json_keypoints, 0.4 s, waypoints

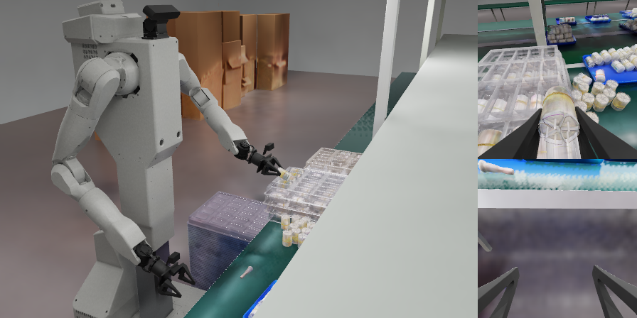R 349 -262 -49, 92 -3 -39, -3 -100 1, 89. L 488 333 221, 94 -9 -31, -11 -99 -5, 38. Base. Camera 1114 -1404 955, -41 85 -34, 90 43 0
{"right": {"points": [238.9, -257.6, -2.8, 351.2, -207.0, -49.8, 347.7, -316.3, -48.7]}, "left": {"points": [374.8, 344.1, 259.1, 484.8, 303.9, 220.0, 491.5, 361.7, 222.7]}, "base": [0.0, 0.0, 0.000]}

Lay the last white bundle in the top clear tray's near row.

{"right": {"points": [239.0, -257.7, -2.7, 351.3, -207.1, -49.7, 347.7, -316.4, -48.7]}, "left": {"points": [365.5, 348.9, 242.7, 479.7, 318.8, 210.6, 482.3, 366.3, 210.5]}}
